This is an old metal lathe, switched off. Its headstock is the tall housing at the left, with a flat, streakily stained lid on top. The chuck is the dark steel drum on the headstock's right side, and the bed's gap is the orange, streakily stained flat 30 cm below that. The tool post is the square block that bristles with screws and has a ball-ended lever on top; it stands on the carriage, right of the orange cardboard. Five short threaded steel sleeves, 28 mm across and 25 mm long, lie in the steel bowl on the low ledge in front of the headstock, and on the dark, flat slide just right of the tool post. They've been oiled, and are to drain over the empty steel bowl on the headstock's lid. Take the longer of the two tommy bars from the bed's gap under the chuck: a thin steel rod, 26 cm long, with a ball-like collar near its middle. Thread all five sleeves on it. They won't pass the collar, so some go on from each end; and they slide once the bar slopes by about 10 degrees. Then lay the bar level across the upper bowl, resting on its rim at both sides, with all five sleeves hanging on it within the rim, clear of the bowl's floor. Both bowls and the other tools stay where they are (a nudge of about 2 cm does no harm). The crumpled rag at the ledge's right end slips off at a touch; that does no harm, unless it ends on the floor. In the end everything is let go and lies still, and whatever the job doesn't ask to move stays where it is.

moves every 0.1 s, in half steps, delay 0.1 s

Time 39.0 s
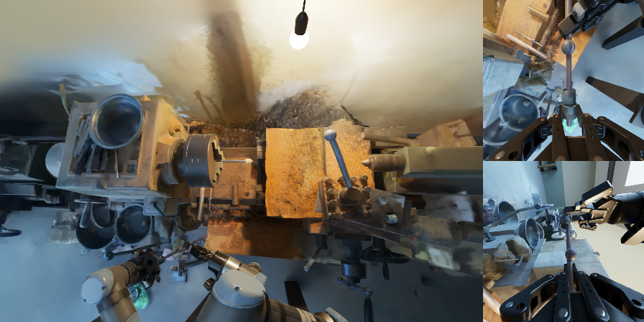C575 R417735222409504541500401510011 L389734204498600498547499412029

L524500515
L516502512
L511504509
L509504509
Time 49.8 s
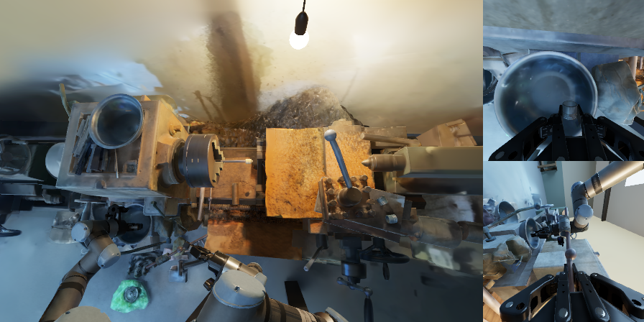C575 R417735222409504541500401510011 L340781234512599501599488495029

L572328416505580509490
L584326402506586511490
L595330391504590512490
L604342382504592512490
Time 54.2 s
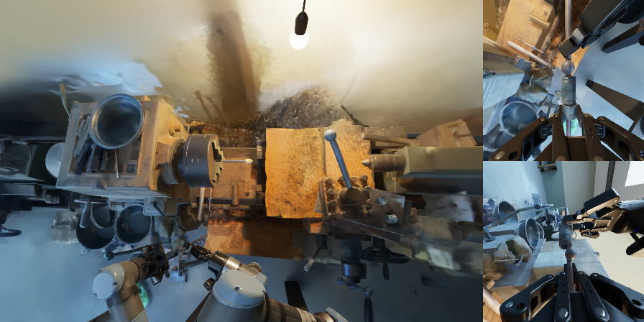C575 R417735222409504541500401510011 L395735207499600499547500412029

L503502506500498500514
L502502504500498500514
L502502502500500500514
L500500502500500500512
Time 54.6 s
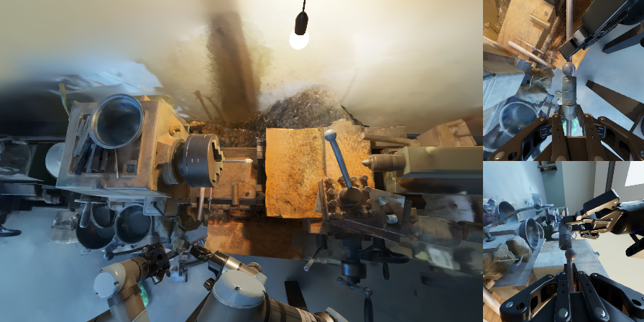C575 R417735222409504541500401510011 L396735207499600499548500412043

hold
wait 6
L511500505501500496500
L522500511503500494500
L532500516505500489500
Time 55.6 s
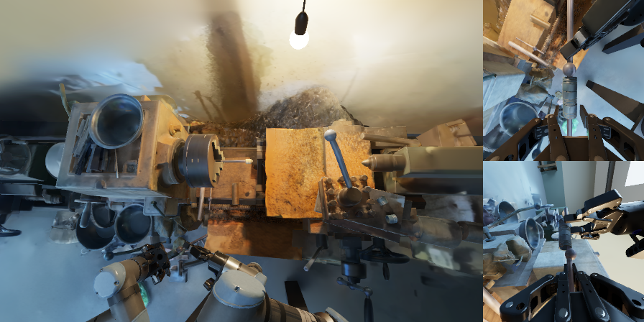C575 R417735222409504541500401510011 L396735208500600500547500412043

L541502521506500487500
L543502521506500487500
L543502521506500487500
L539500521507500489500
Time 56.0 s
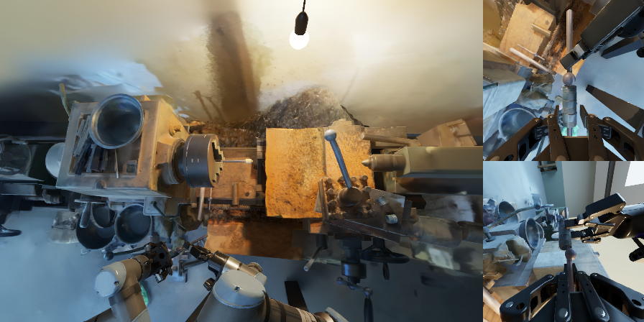C575 R417735222409504541500401510011 L401735210505600502547500412043

L530500516505500491500
L526500515505500491500
L524500513505500493500
L524500513503500494500
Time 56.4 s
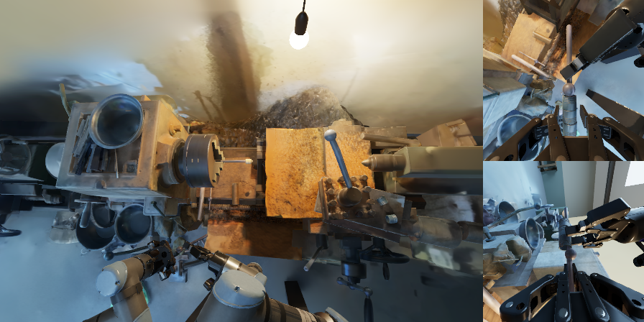C575 R417735222409504541500401510011 L405735212509600505547500412043

L524500513503500494500
L524502511503500494500
L522500511503500494500
L519500510503500494500
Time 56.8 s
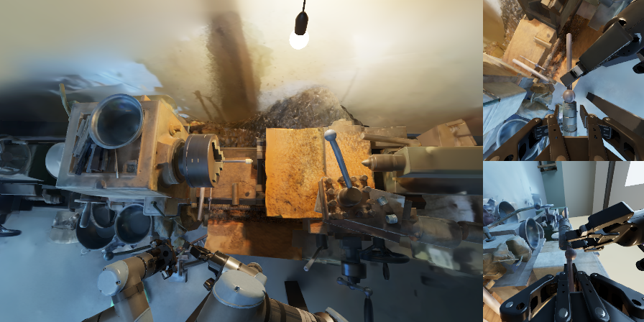C575 R417735222409504541500401510011 L407735214511599506547500412043

L519500510503500494500
L517500508
L515502506
L513502506501498496500
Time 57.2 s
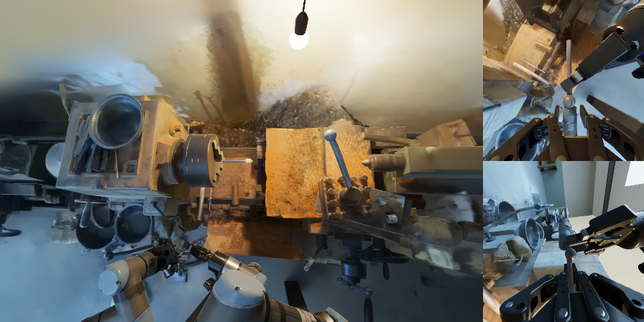C575 R417735222409504541500401510011 L410735215514599507547500412043

L511502505
L511502505
L511500505501500496500
L511500505
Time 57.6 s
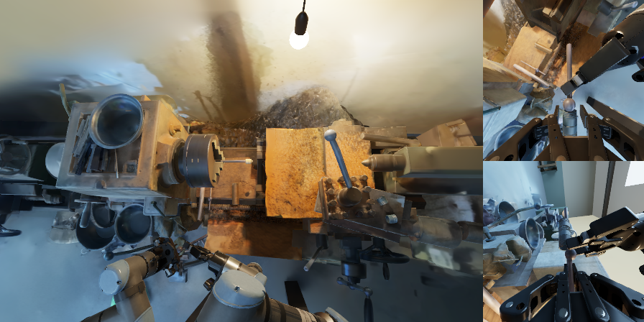C575 R417735222409504541500401510011 L411735216515599508547500412043

L509500505
L508500503
L508500503
L508500503502500498500
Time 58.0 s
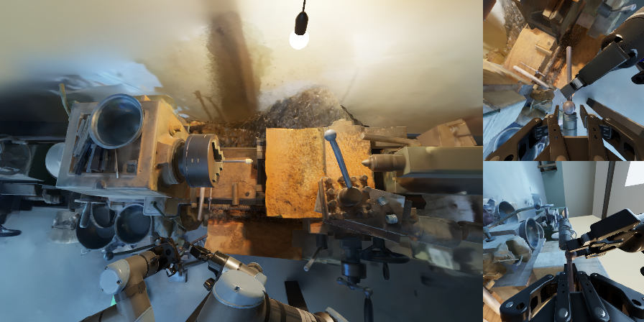C575 R417735222409504541500401510011 L412735216516598508547500412043

L508500503
L509500505
L508502503
L508502503502500498500
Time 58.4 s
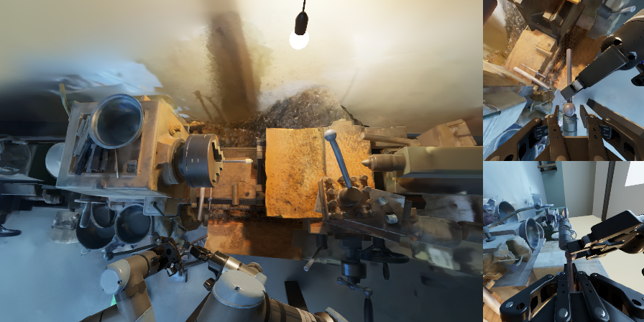C575 R417735222409504541500401510011 L413735217517598509547500412043

L506502501502500498460
L504502501500500498460
L502502500500500498460
hold
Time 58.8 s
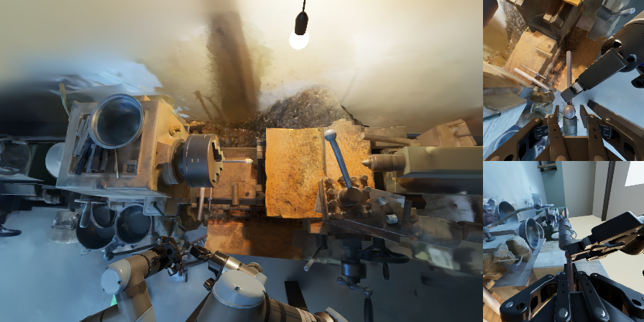C575 R417735222409504541500401510011 L413735217517598509547500412031

L502502500500500498469
L502502498500500500475
L502502498500500500475
L502502498500500500475
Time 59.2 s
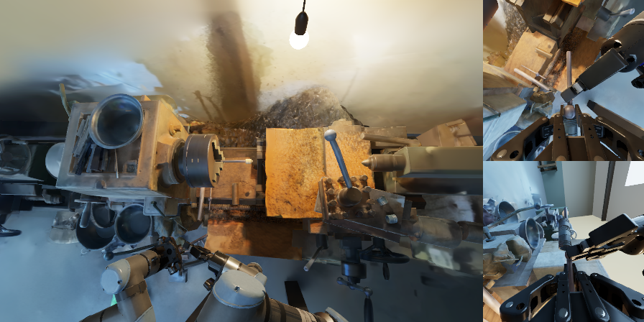C575 R417735222409504541500401510011 L413735217518598510547500412025

L500500498
L500500498
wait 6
R500502502500500500514
R500502502500500500514
R500502502500500500514
R500502502500500500514
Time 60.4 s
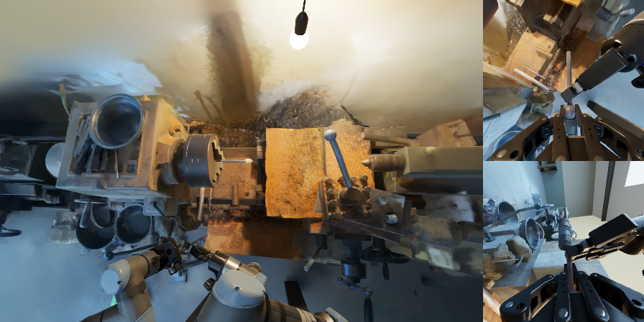C575 R417735222409504541501400510017 L414736217518598509547500412025

R500502500500500498508
hold
hold
hold
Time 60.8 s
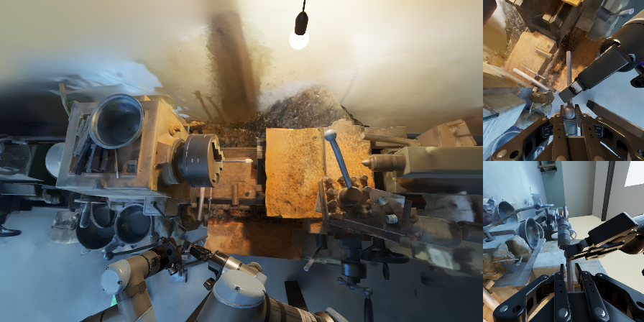C575 R417735222409504541500401510025 L414736217518598509547500412025

hold
hold
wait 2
R510498499500500502509
R520498495500500500509
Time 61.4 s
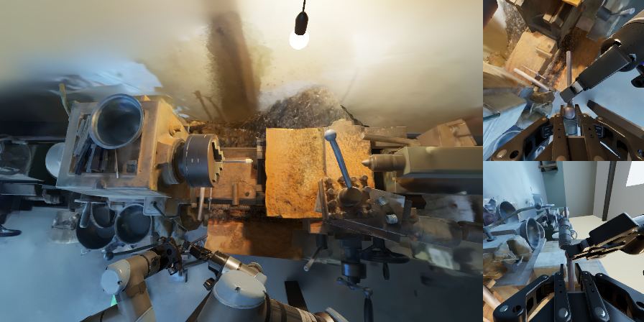C575 R417735222409505541500401510025 L413735217518598510547500412025

R528498494500500502509
R531500494500500500509
R531500494
R529502494
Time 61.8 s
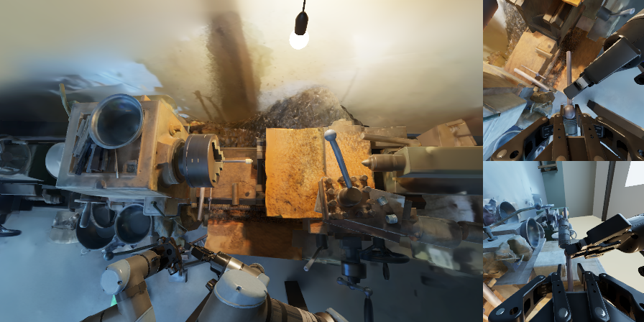C575 R420735221409504541500400510034 L413735217518598510547500412025

R526502495
R524502495500500500509
R522502495500500500509
R522502497500500500509
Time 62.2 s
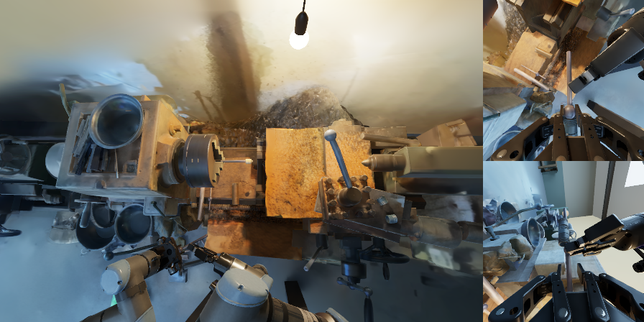C575 R423734220409504541500400510034 L413735217518598509547500412025

R520504497500500500509
R518504498
R516504498
R516504498
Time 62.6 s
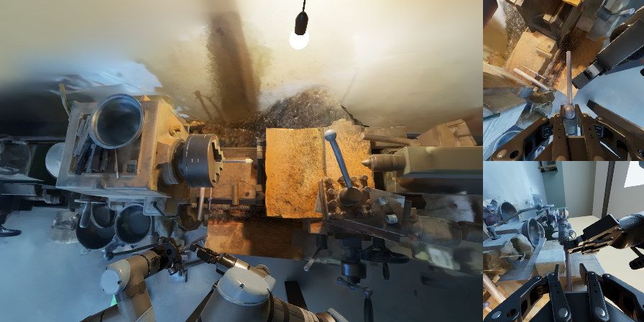C575 R425734220409504541500400510043 L413735217518598509547500412025

R514504498
R514502498
R512502498
R510502499
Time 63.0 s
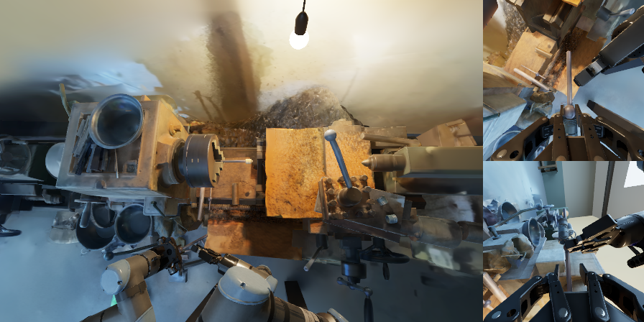C575 R427734220409504541500400510043 L413735217518598509547500412025

R510502499
R510502499
R510504499
R510504499
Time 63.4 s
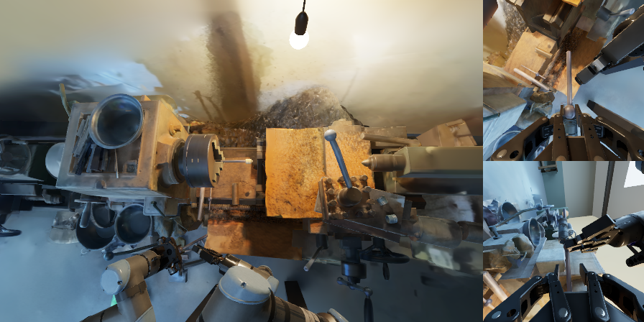C575 R428734219409504541500400510043 L413735217518598509547500412025

R510504499
R510504499
R510504499
R510504499
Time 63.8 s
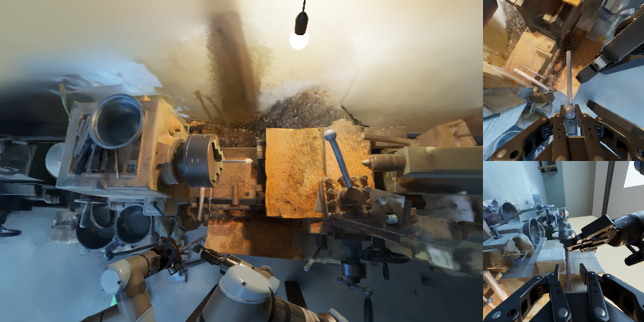C575 R429734219409504541500400510043 L413735217518598509547500412025

R508504499
R506502499
R504502499
hold
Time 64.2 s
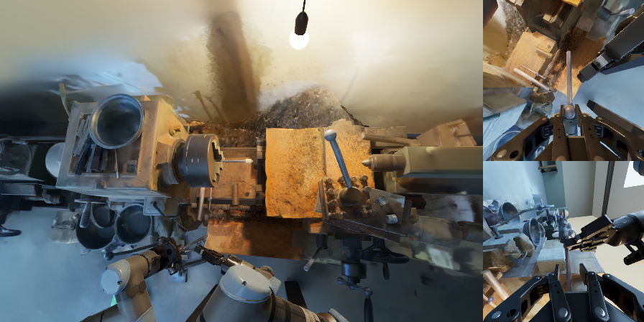C575 R429734219409504541500400510043 L413735217518598509547500412025

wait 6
R500500502
R501500508500502498500
R504498518499504496500
R506496531499506492500
R512490545499508490500
R518488558498512488500
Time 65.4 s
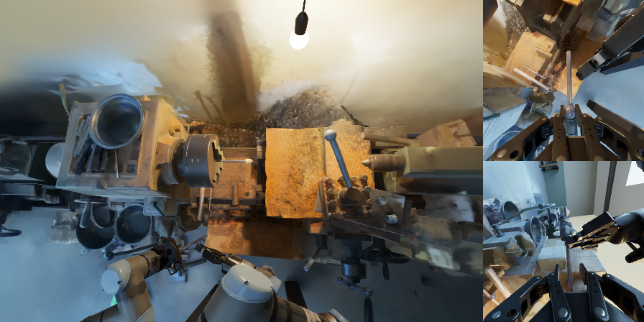C575 R430735221410506542498401510043 L413735217518598509547500412025

R525486569498514484500
R532482578498516482500
R542480589495518478500
R553478596495520476500
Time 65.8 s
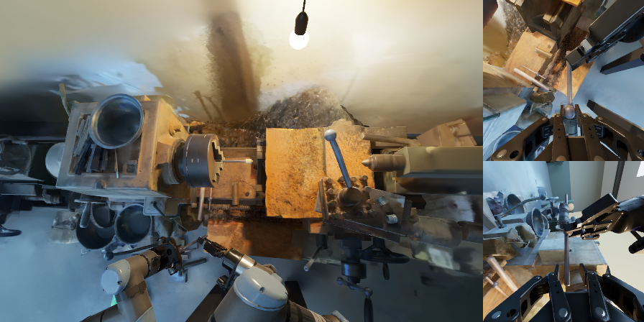C575 R433733230413513547492401512043 L413735217518598509547500412025

R566476602493520475500
R580474605492522473500
R592472605492522471500
R606468605490524469500
